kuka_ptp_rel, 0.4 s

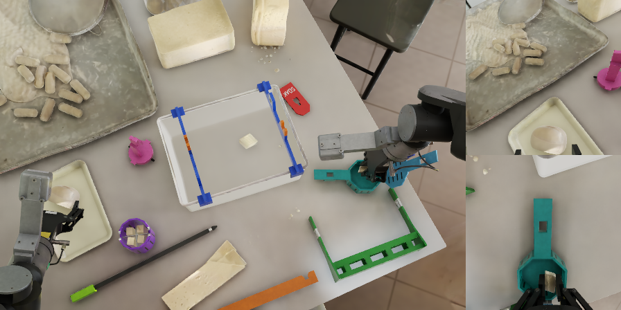R joints 98 76 -125 -105 32 42 45, 347 -343 38, 5 7 -100, 92 -40 2, 13. L joints -3 12 -8 -108 38 50 -57, 500 273 80, 68 -15 -72, -43 -88 -22, 70. Camera 181 27 968, 30 -12 -94, -38 -93 0

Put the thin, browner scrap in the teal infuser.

R: PTP_REL {A1 -1.76, A2 -0.94, A3 -0.07, A4 1.03, A5 0.93, A6 -0.94, A7 -1.90}
R: GRIP(8.7)
L: GRIP(70.4)
